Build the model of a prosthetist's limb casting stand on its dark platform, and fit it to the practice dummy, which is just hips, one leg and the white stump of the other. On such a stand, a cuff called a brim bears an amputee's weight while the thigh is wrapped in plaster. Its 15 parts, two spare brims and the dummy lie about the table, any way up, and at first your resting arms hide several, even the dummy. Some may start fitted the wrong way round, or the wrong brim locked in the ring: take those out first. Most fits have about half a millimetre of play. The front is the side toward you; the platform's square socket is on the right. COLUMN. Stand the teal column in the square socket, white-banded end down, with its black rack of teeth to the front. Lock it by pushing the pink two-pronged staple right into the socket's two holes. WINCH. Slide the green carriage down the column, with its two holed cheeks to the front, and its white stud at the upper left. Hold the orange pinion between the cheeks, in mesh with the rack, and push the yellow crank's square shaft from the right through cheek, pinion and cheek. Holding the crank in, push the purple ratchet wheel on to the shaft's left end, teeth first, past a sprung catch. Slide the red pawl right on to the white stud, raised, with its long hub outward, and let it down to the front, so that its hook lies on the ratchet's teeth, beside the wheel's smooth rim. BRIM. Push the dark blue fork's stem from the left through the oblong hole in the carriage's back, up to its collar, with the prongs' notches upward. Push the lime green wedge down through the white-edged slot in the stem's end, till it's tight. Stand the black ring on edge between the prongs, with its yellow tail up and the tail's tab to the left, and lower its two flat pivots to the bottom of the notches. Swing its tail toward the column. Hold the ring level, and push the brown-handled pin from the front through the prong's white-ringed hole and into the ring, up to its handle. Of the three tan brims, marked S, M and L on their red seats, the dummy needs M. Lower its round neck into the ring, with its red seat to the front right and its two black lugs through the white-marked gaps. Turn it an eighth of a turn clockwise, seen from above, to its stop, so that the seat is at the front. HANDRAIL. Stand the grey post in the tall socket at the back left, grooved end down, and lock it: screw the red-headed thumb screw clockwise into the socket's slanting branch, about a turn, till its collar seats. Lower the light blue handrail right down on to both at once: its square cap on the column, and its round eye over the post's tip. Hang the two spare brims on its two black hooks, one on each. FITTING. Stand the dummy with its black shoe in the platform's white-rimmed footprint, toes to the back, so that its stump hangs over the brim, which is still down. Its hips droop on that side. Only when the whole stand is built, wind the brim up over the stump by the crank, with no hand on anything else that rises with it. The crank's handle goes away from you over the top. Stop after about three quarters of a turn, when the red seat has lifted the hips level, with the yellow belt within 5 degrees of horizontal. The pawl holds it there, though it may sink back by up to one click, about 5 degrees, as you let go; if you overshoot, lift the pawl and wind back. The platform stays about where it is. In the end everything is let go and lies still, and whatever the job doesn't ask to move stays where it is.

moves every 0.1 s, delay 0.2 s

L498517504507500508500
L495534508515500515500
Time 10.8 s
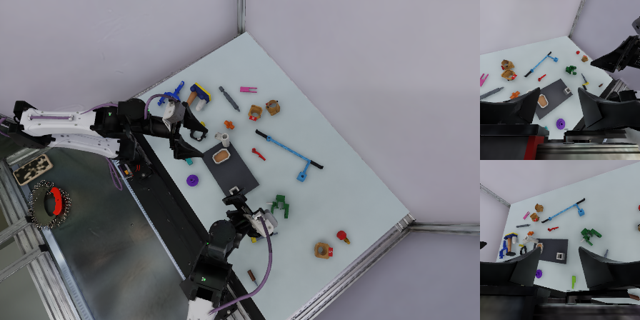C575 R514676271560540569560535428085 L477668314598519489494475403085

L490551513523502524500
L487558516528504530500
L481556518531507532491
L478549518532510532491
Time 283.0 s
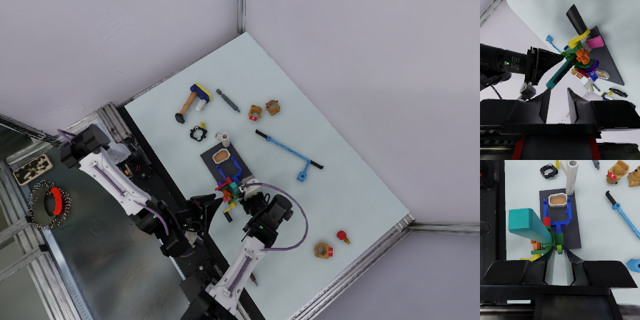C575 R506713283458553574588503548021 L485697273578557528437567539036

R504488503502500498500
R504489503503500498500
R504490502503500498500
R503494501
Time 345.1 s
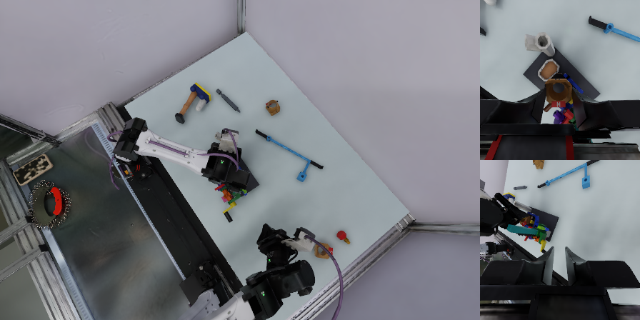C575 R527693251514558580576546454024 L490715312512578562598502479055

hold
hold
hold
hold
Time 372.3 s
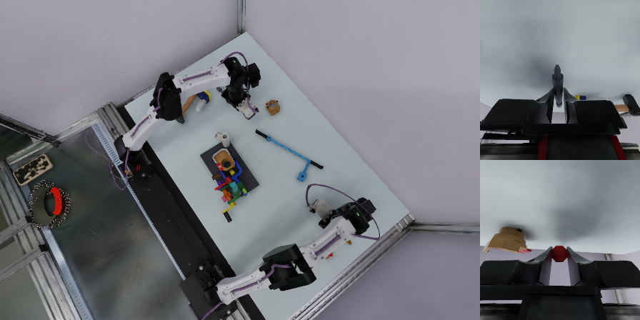C575 R598732242515597483570501572032 L493731385501600500427501432018

R428448547530492518490 L511428471474487465490
R418460551530490522490 L515432467474486461490
R414471550529490525490 L519445461475488462490
R414476549528491527490 L523456458477490464490
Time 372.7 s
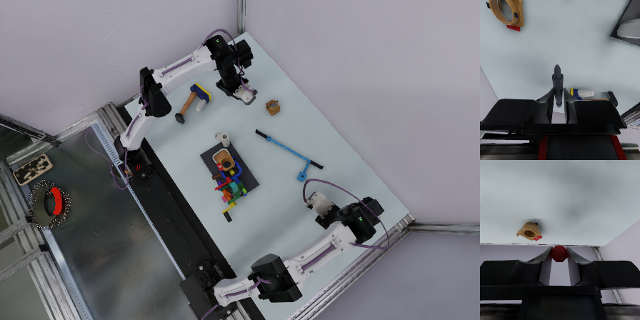C575 R586711251508599507567489574032 L494709380527595486434507425018

R415475549527491527490 L524466458479492466490
R416471549527491527490 L523470460481493468490
R417467549526490527490 L520474462484494470490
R417466548525490527490 L518473463486495470490
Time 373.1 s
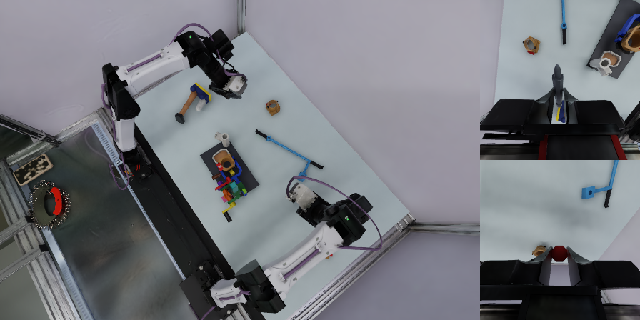C575 R564701264487594532562483576032 L495695367556578473446510416018

R418466548523488525490 L515475465487495472490
R419466547521486523490 L513477466488495473490
R421466546520483518490 L511479470488495474490
R422467545519481515490 L509481472489494475490
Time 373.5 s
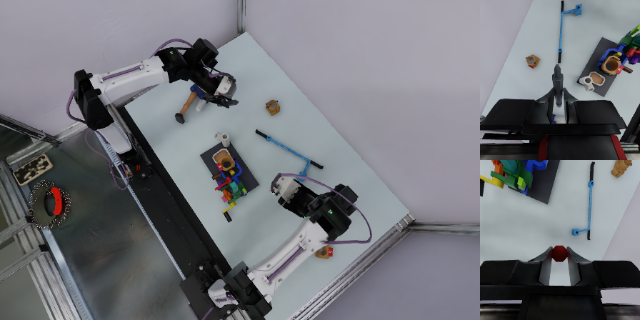C575 R544691277466580549557476578032 L495689356574560470455511411018

R429469540518480509490 L507482474489494475490
R434471535517480505490 L506481476489494476490
R445475527515482502490 L505479479489494475490
R454478522514484500490 L504478481490494475490
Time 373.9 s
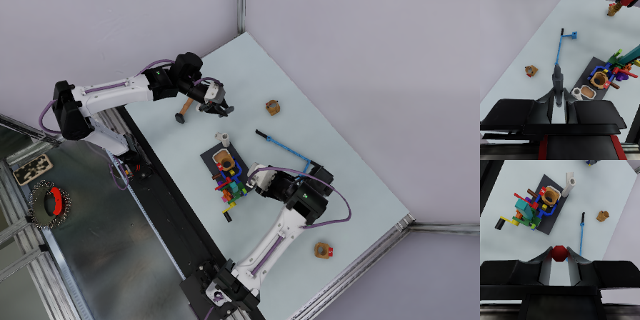C575 R523683290449569552545470584032 L493686347586542471464510407018

R466483517512487500490 L502479483490494475490
R472487514511489500490 L500478485490493475490
R481490511509492501490 L498480489490493476490
R487492509508495501490 L497483493491492477490
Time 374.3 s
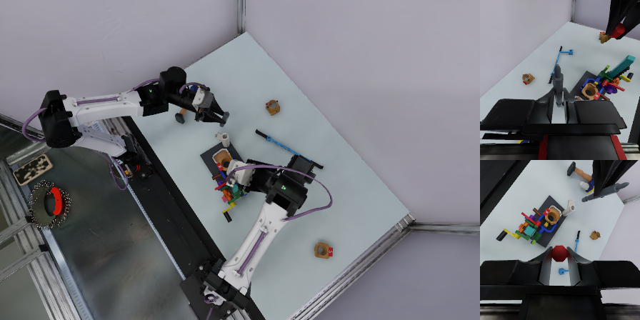C575 R510678294443565550533463587032 L491683339593522472470506405018

R490494507506496502490 L498497496493493482490
R492495507506497502490 L500509499495494486490
R491497506505497503490 L501520502496496492490
R491497506504497503490 L502527504497497497490
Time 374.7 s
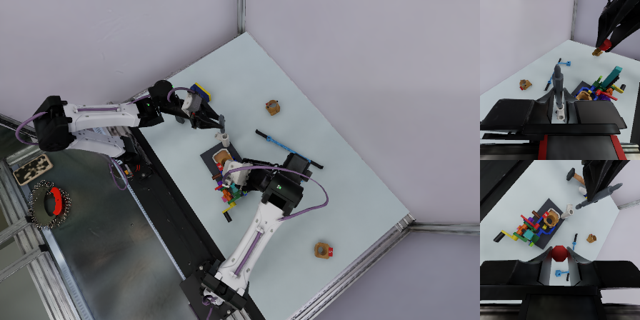C575 R509676295442564550530460586032 L489682335597505475475502403018

R492498505504497502490 L503522505498497499490
R494499503502497502490 L503515504499497499490
R497500502 L503507503500497498490
L502507504499497499490
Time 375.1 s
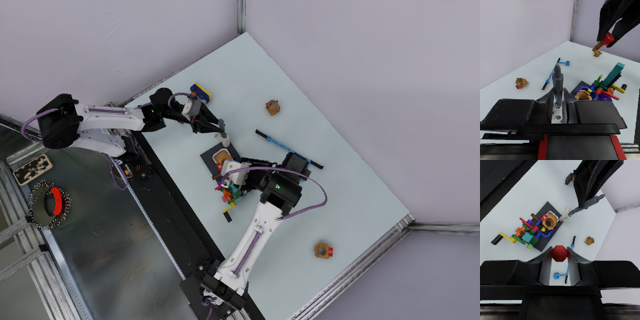C575 R507676297440562551529457586032 L489688334597502475475500403018

L502509504499497500490
R501502499 L502509504499497500490
R501502499 L502509503
R501502499 L501506503
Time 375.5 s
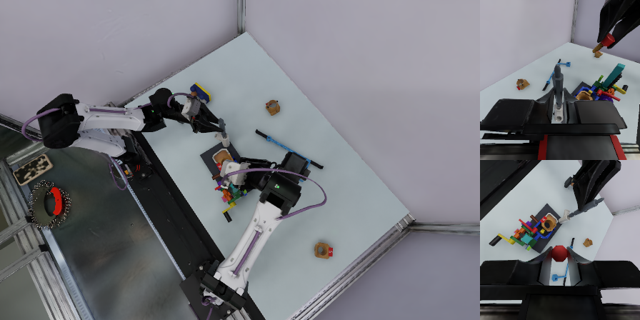C575 R506675297439561551528456585032 L489688335597501476476501403018

R501502500
R502502500 L500497501
R502503501 L500497500
R502504501
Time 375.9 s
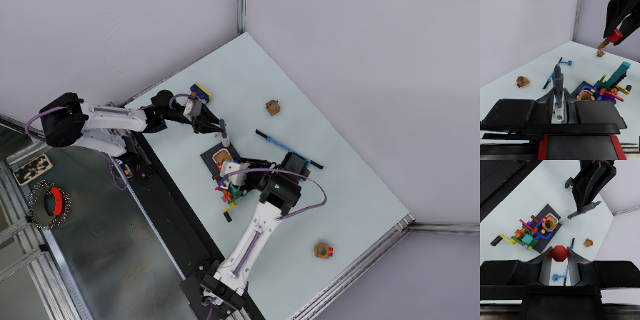C575 R506675297439561551528456585032 L489690336598501478478500402018

R502504501
R502504501
R501502500
hold
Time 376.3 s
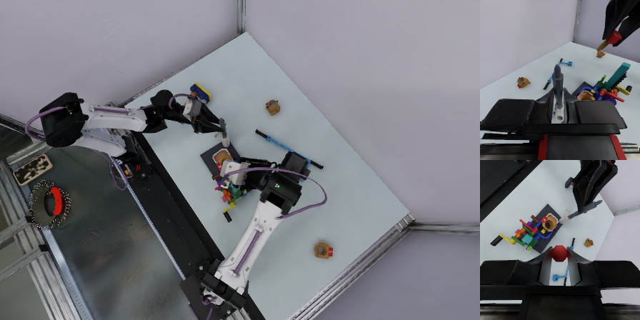C575 R506675297439561551528457586032 L489689336598501478478501402018

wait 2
L500501499
L501501499500501501490
L501501500
hold
L501502500500500500490
L501502500
L501504500
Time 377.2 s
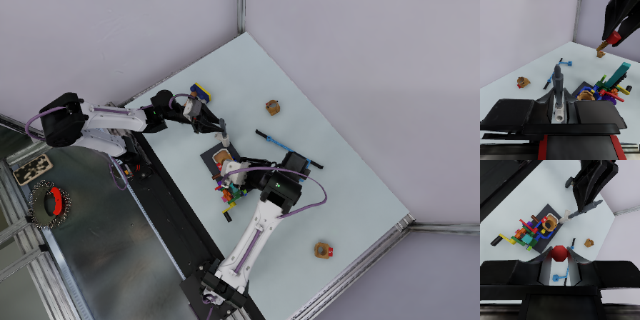C575 R506676297439561551528457586032 L489690336598501478478500402018

L501505501
L501506501
L501506500
L500506500
L500506500
L500506500
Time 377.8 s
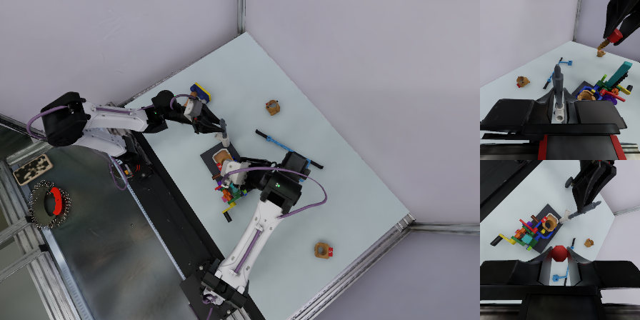C575 R506676297439561551528457586032 L490691336598501478478500402018

L500506500
L500508500501501498490
L500509500
L501510499
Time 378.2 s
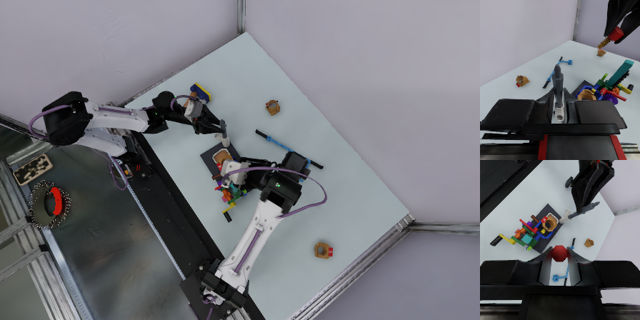C575 R506676297439561551528457586032 L490692336598501478478500402018

L501511499
L501512500
L500515500
L500518501
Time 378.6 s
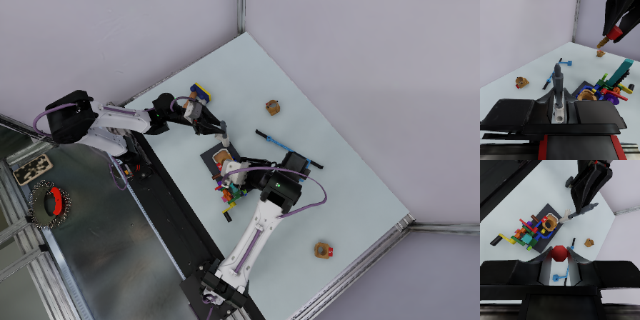C575 R506676297439561550528457586032 L490693335597499477477501403018

L499513500
L499512500
L499511500
L499512500
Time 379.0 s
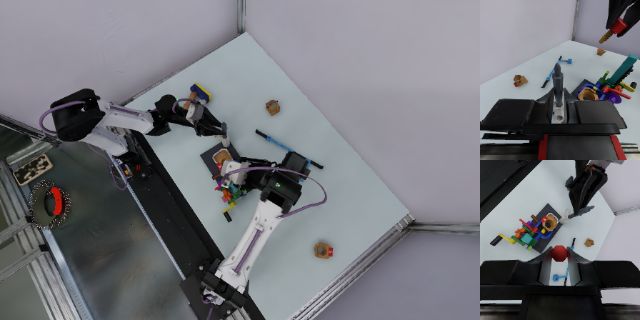C575 R506676297439561550528457586032 L490696335597500477477500403018

L499512500
L499512500
L499510500
L499511500
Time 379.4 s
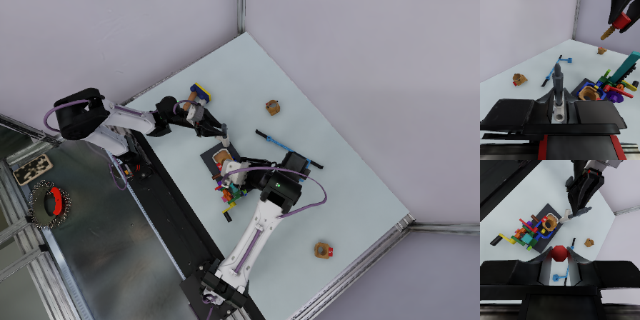C575 R506676297439561550528457586032 L490699335597500477477500403018

L499511500
L499510500501500500490
L499510500
L499511500
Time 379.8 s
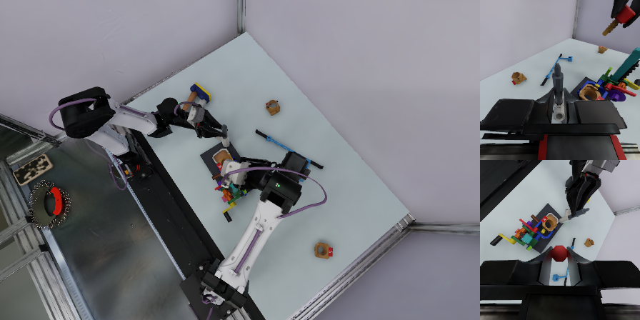C575 R506676297439561551528457586032 L490701335597500477477500403018

L499512500
L499512500500500503490
L500500500500500500490
hold
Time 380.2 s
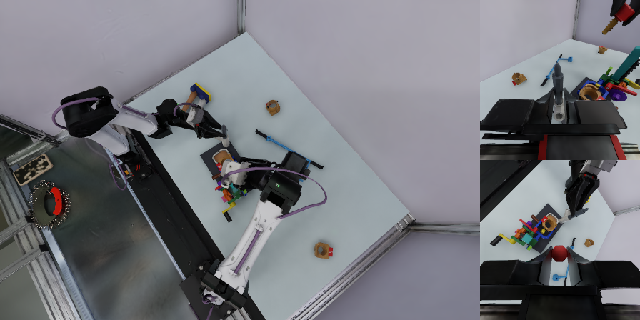C575 R506676297439561551528457586032 L490701335597498477477501403018

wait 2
L499500501499500499490
L498500502498499498490
L497500502498500498490
L497500502
L497500502
L497501501
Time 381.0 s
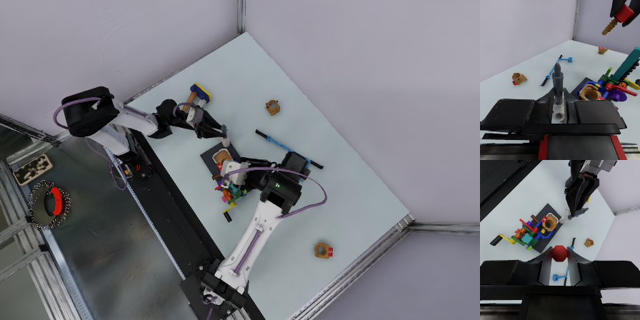C575 R506676297439561551528457586032 L490701335597497478478501402018

L497502501
L498503501
L498504501
L499505500
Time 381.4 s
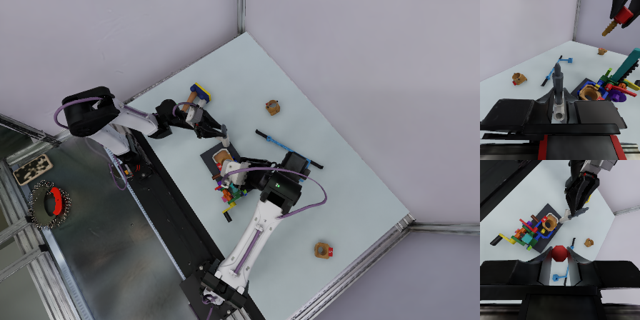C575 R506676297439561551528457586032 L489701336597497478478500402018

L499506500
L499506500
L499505500
L499505500
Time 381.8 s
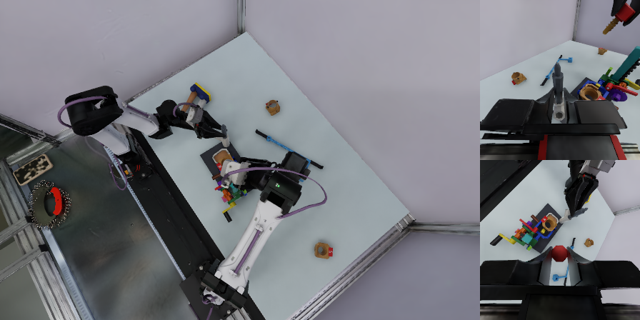C575 R506676297439561551528457586032 L490703336597497478478500402018

L499504500
L499505500
L499504500
L499504500
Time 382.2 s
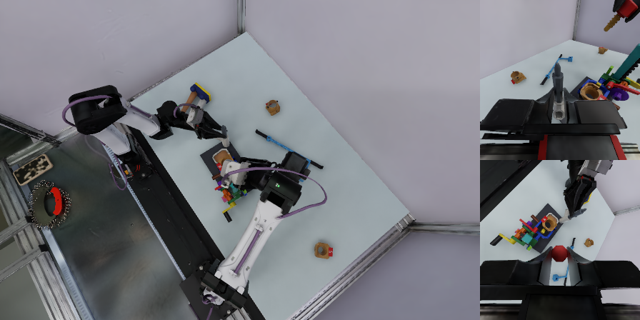C575 R506676297439561551528457586032 L489704336597497478478500402018

L499502500
L499502500
L499502500
L499502500
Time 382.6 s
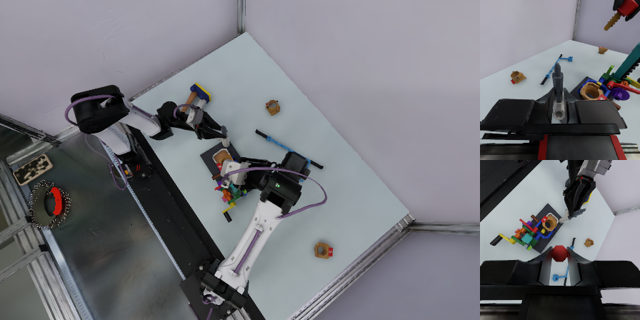C575 R506676297439561551528457586032 L489704336597496478478500402018

L499502500
L500502500
L500502500
L500502500
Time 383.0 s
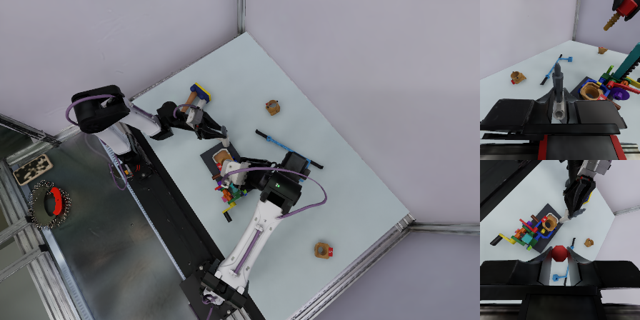C575 R506676297439561551528457586032 L489704336597496478478500403018

L500502500
L500502500
L500502500
L500502500
L500502500
L500502500
L500502500
L500502500
L500502501
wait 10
L500496500
L501490499
L501490499500500500520
L501490499500500500520
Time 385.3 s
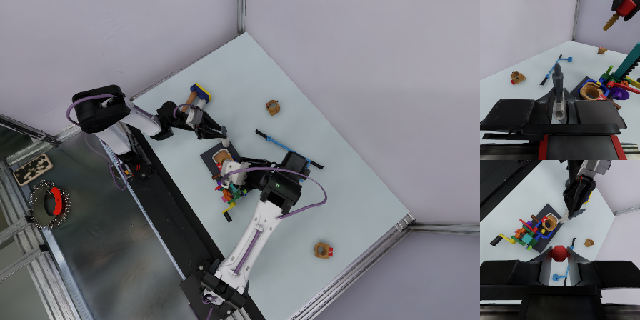C575 R506676297439561551528457586032 L489704336597495477477500403018

L501490499501500499517
L502485499502500496500
L502481500503500494500
L503479500504500493500
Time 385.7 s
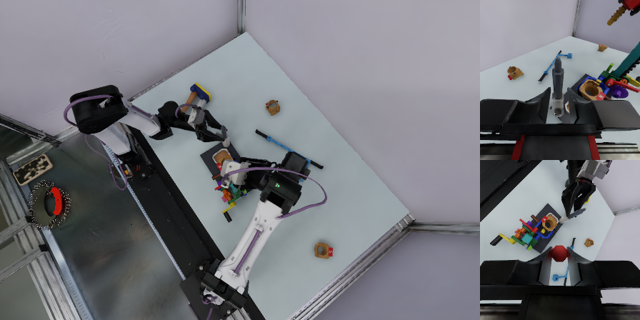C575 R506676297439561551528457586032 L489707335597501478478496403036

L503479500504500493500
L503482500503500494500
L503488500502501496500
L490499502502501497500
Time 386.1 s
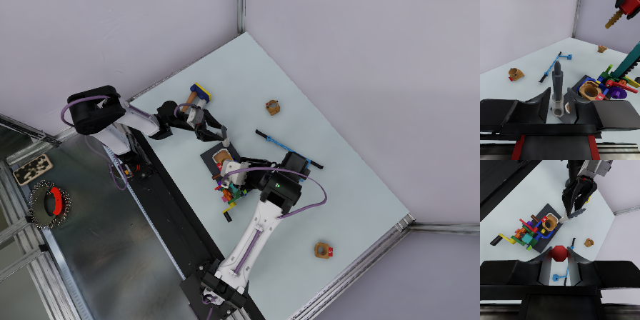C575 R506676297439561551528457586032 L489705335597499478478498403036

L476509504501502499500
L461518512499499503500
L450527518497497509500
L462523521497497513500
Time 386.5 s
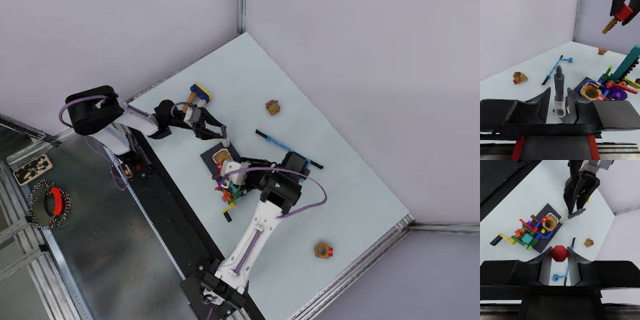C575 R506676297439561551528457586032 L486703337598496479479500402036

L476520521496498517500
L489520515495501520500
L496520513493503521500
R498504514500501494490 L497517510492504521500
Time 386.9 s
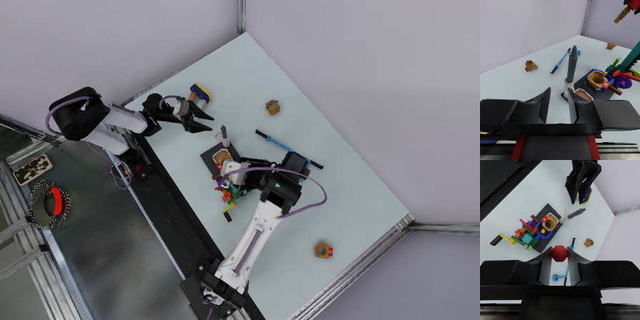C575 R506676297439561551528457586032 L477705347599502487487500401036

R495508528499502489490 L496516507492505521500
R481518541492507484490 L494513504491505521505
R469527548486512482490 L493509503491505521505
R464538542479522481490 L491507501491505521505
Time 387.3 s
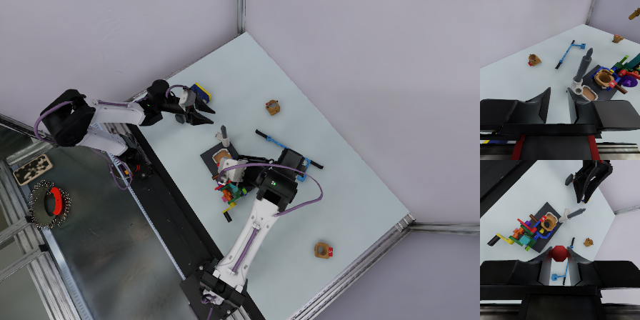C575 R504677300442564550526457586032 L478703353598515487487497401037

R465546534474531481490 L490505500491506521500
R475548522475540480490 L488506499490506522500
R483546515478545479490 L486507499490506523500
R491538517488548476490 L484512500489505524500
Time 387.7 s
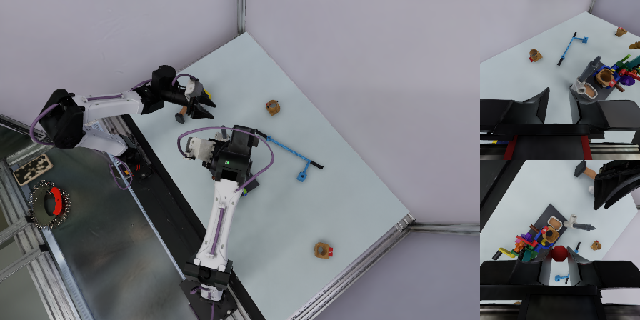C575 R486686309458582539529471591032 L479699357595528485486494401042

R494533520496549473490 L482520502488504527500
R491528538509545472490 L480529508487503529500
R487525552520541472490 L479534514488501530500
R480517571531531475490 L478537516489500527500
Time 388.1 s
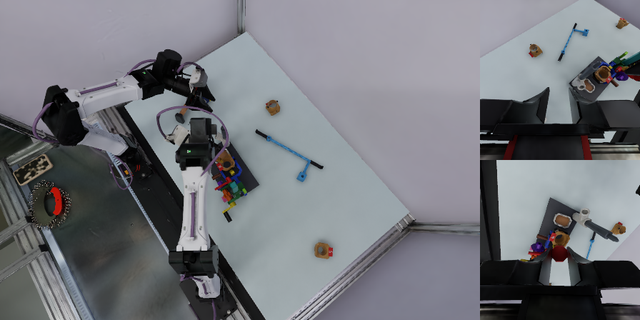C575 R477697312490594534555476580032 L479695361589542481484490402042

R475506585539522479490 L477538514490499524500
R478496586541514484490 L479534509491499519500
R481487584541508488490 L484527508492499515500
R499487565534507492490 L488520503493500510500
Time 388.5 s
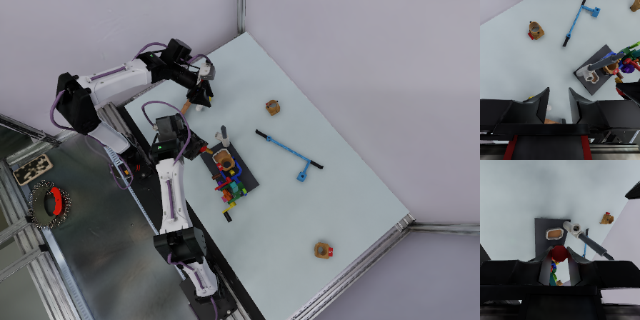C575 R466706326519585549562451561032 L476701368579558480488483402042

R512491548526506494490 L491515499493500507500
R523498528516506495490 L491513496493500505500
R529508513508505494490 L493511495494500505500
R526504508505505495490 L493511495494500504500
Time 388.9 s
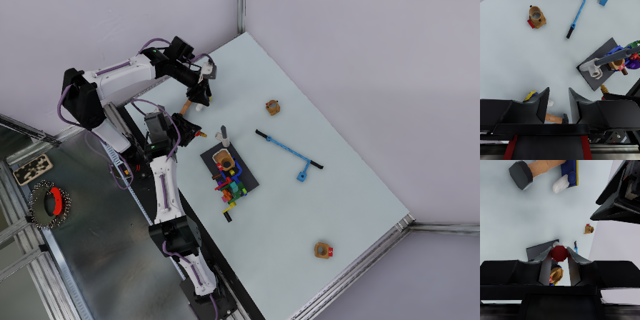C575 R461707341525569568561434545032 L474704371575563480490481402042

R520496509506504495490 L494511496494500504500
R512485511508503496490 L495510496494500504500
R509484512508502496490 L496508497495500503500
R509485510508502496490 L499503497
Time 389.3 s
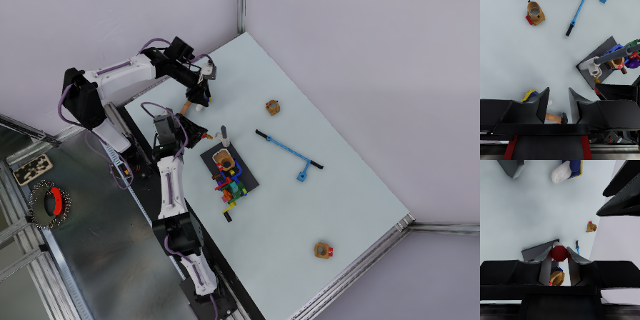C575 R466713341527570566560434545032 L473705370573565479490479403042

R509486509507503496490 L500498498
R508487508506503497490 L502496499
R507488506505502498490 L502496499
R505491504503501499490 L502497499
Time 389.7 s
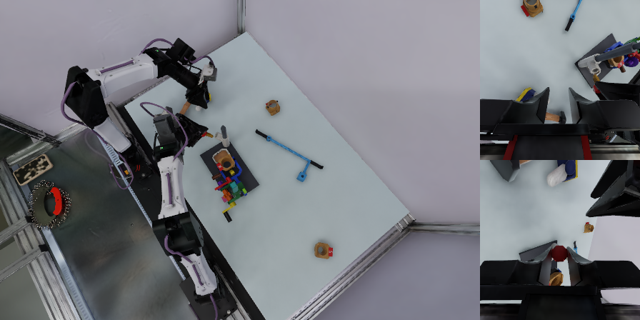C575 R467712342529567568559431542032 L472707370571566477492475404042

R503493503 L501497499
R501495501 L501497499
R499496500 L501498499
R498496500 L501498499
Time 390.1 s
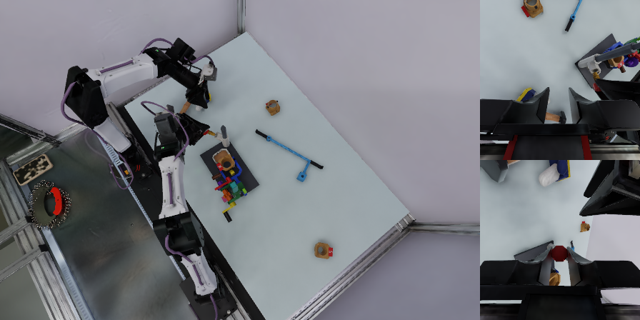C575 R469710344531565570559429539032 L472707370571566477492475404042

R498496500 L501498499
R498496500 L501498500
R498496500
R498496500
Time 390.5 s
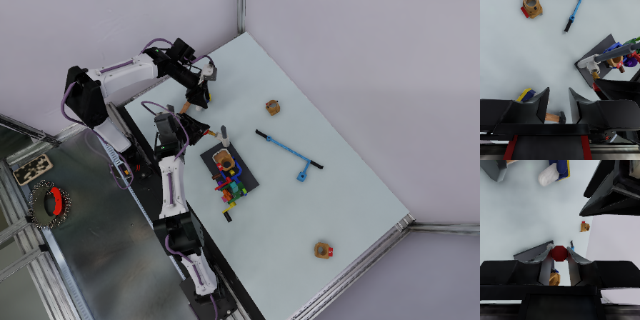C575 R469710344531564570559429539032 L472707369571566476491475404042

R498497500
R498498500
hold
hold
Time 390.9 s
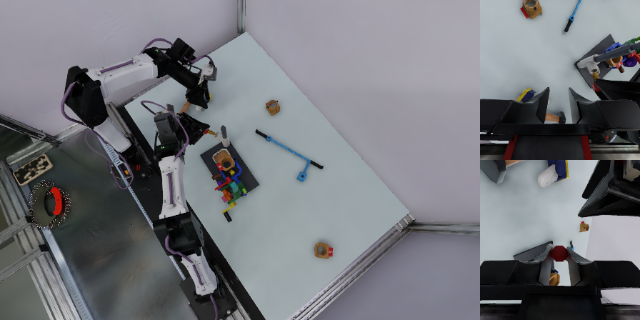C575 R469709344531564570559429539032 L472707369572566476491474404042

R499502498
R499503498
R499502499
R499502499
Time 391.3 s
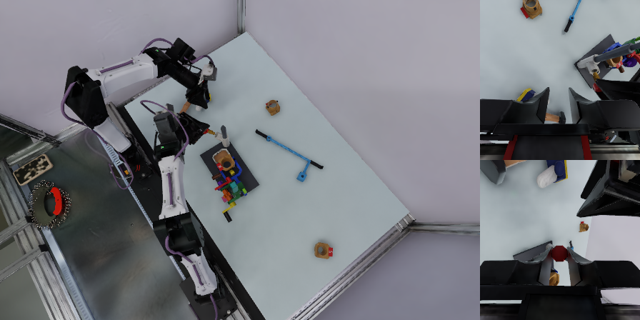C575 R469709344531564570559429539032 L472707369572566476491475404042

R499503499
R499503499
R499501500501499499490
R499500501503498498490
R500502500502498498490
R500504500
R500504501
R501506501
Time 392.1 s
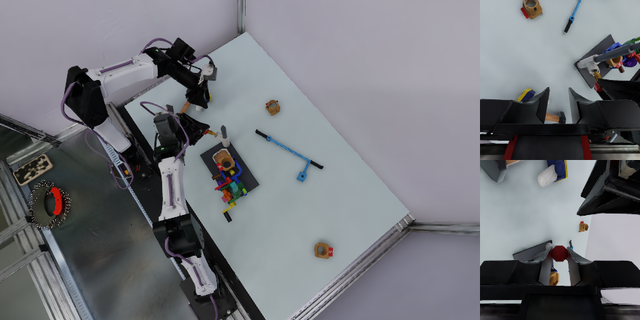C575 R469708343531564571558428539032 L472707369572566476491475404042

R502506501
R503505502
R504505502
R505505502
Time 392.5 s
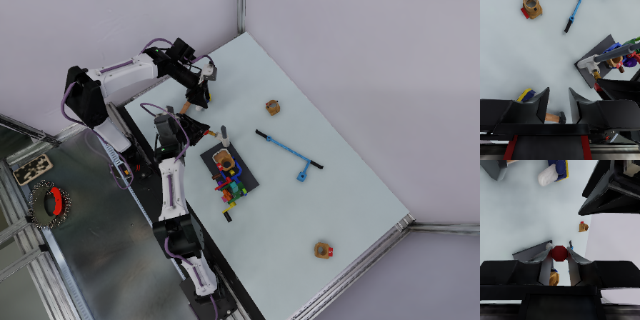C575 R469709343531563571557428539032 L472707369572566476491475404042

R506506501
R507506501
R508506501
R509505502
